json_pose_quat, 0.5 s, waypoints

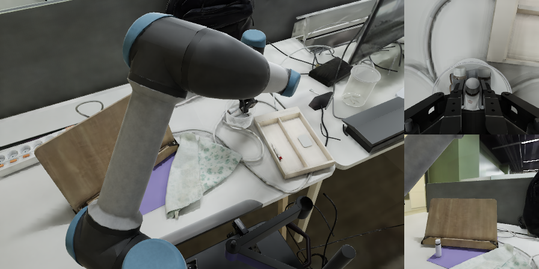R 489 -509 71, -1 2 -100, -100 6 1, 21. Camera -203 -1 875, 59 -28 -75, -43 -90 0
{"arm": {"position": [0.489, -0.509, 0.071], "rotation": [0.002, -0.686, 0.728, 0.009], "gripper": 0.021}}

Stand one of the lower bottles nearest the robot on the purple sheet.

{"arm": {"position": [0.488, -0.506, 0.147], "rotation": [0.002, -0.686, 0.728, 0.007], "gripper": 0.000}}
